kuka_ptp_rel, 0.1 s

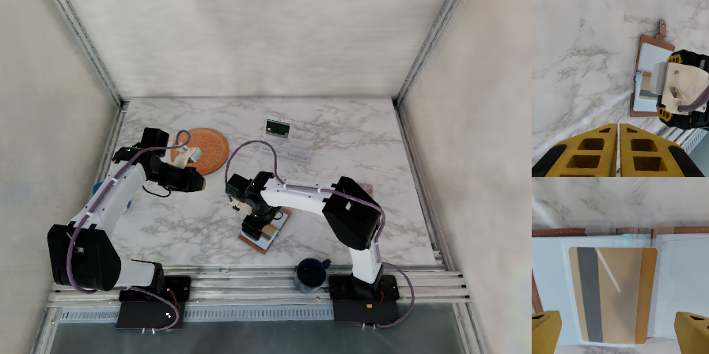R joints 59 111 79 -57 1 1, 188 -7 40, 1 -1 -100, 83 -55 1, 72. L joints -7 78 62 -58 36 4, 258 168 165, 13 -62 -77, -34 -76 56, 0. Camera -173 -10 954, 51 -1 -86, -1 -100 1

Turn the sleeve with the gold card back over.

R: PTP_REL {A1 -0.02, A2 0.01, A3 0.06, A4 0.00, A5 0.01, A6 0.00}
R: GRIP(71.4)
